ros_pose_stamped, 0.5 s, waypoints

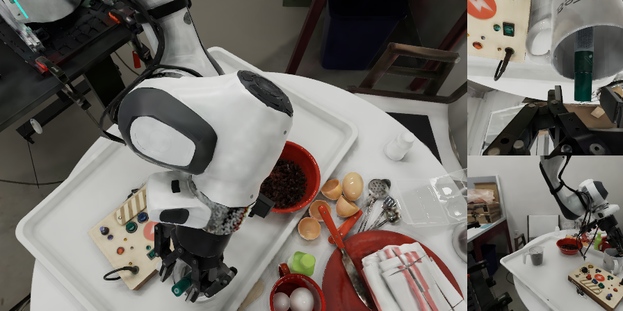R 683 -245 127, 4 -59 -81, 100 9 -2, 43. Camera 782 -222 659, -31 34 -89, 75 66 -1
pose: {position: {x: 0.6834, y: -0.2454, z: 0.1271}, orientation: {x: 0.639, y: 0.705, z: -0.214, w: 0.223}}
gripper: {position: 0.0433}

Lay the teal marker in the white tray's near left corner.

pose: {position: {x: 0.6867, y: -0.2473, z: 0.1238}, orientation: {x: 0.634, y: 0.712, z: -0.201, w: 0.224}}
gripper: {position: 0.0435}
